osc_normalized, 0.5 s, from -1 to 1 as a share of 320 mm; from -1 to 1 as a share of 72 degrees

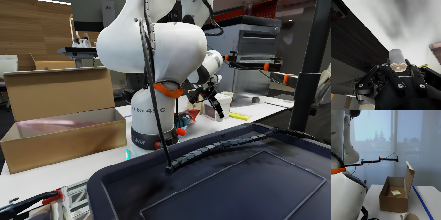R 155 -488 85, -29 -43 -86, 83 -56 0, 43. Camera -372 213 376, 79 -54 -31, -56 -83 0

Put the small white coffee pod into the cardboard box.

[0.103, 0.190, 0.206, -0.040, 0.009, 0.030, 0.05]
